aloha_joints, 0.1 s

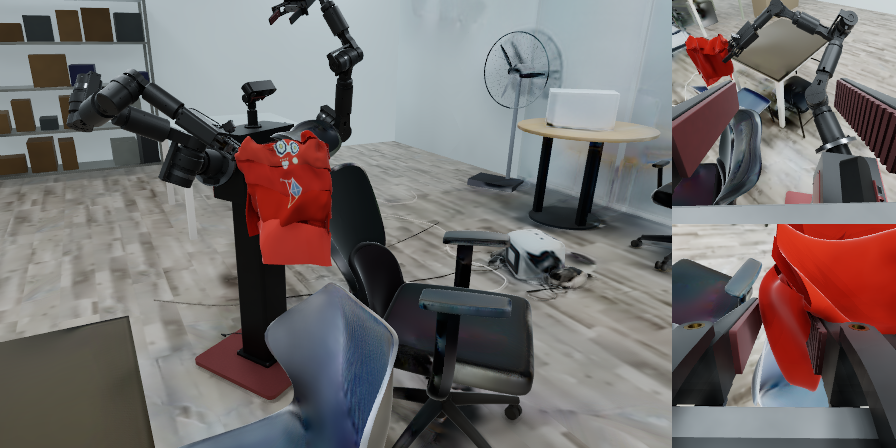R joints -15 -41 27 -89 148 62 -51, 529 -606 1102, 76 34 -56, 53 -82 21, 32. L joints -77 85 -73 -44 -84 108 -32, 106 -15 1453, 15 -87 -47, -99 -16 -1, 74. Camera 1330 -1475 1393, -53 78 -34, 83 56 0
[-1.342, 1.476, -1.269, -0.766, -1.464, 1.878, -0.558, 0.86, -0.256, -0.716, 0.475, -1.554, 2.584, 1.089, -0.884, 0.38]

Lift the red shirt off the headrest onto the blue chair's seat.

[-1.341, 1.481, -1.270, -0.759, -1.467, 1.880, -0.555, 0.87, -0.257, -0.711, 0.463, -1.553, 2.584, 1.078, -0.892, 0.26]
